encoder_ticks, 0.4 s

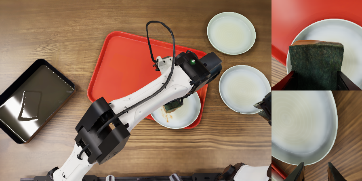R joints -41 91 55 -53 -18 14, 232 -378 68, 22 24 -95, -78 -53 -32, 27. L joints -55 127 114 -78 -13 -75, 279 -75 110, 16 15 -98, 37 -93 -8, 43. Camera 29 31 901, 31 -1 -95, -2 -100 0
1581,3080,2670,1442,1838,2209,27,1423,3495,3346,1155,1899,1190,43

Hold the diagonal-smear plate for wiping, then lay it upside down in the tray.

1756,3158,2775,1365,1825,2024,28,1422,3495,3346,1155,1899,1190,33
